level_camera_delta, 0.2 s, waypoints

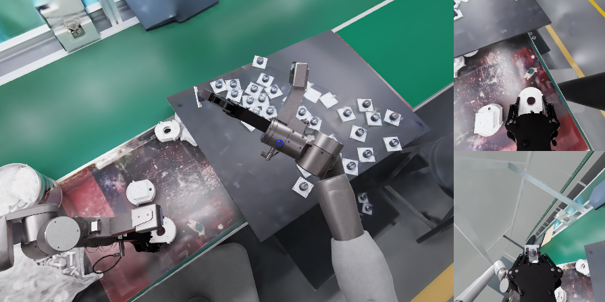R -33 499 326, -89 -21 40, 4 84 54, 19. L -158 746 89, 56 82 10, 18 0 -98, 57. Camera 785, 1 93 38, 100 -1 0

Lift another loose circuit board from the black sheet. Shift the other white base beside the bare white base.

R491492503498501506481 L502501500500496500459
